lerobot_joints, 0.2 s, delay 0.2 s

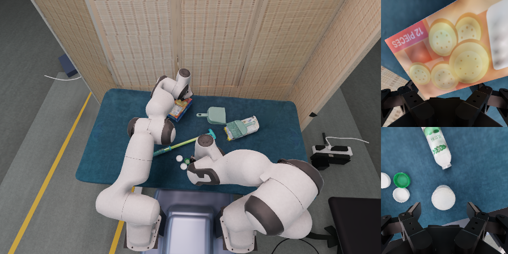R joints 26 -18 14 -171 10 153 7, 252 -60 98, -1 0 -100, -37 -93 1, 78. L joints -11 65 -3 -57 19 131 76, 806 95 26, 21 15 -97, -57 82 0, 85. Camera -154 -3 1208, 52 1 -86, 2 -100 0
{"right_j1.pos": 25.7, "right_j2.pos": -17.5, "right_j3.pos": 14.0, "right_j4.pos": -170.8, "right_j5.pos": 9.7, "right_j6.pos": 153.1, "right_j7.pos": 6.9, "right_grip.pos": 91, "left_j1.pos": -11.4, "left_j2.pos": 65.1, "left_j3.pos": -3.3, "left_j4.pos": -57.1, "left_j5.pos": 18.7, "left_j6.pos": 130.9, "left_j7.pos": 76.3, "left_grip.pos": 100}

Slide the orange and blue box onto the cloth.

{"right_j1.pos": 25.7, "right_j2.pos": -17.5, "right_j3.pos": 14.0, "right_j4.pos": -170.8, "right_j5.pos": 9.7, "right_j6.pos": 153.1, "right_j7.pos": 6.9, "right_grip.pos": 92, "left_j1.pos": -12.0, "left_j2.pos": 56.1, "left_j3.pos": -2.6, "left_j4.pos": -73.8, "left_j5.pos": 20.3, "left_j6.pos": 138.2, "left_j7.pos": 72.5, "left_grip.pos": 99}
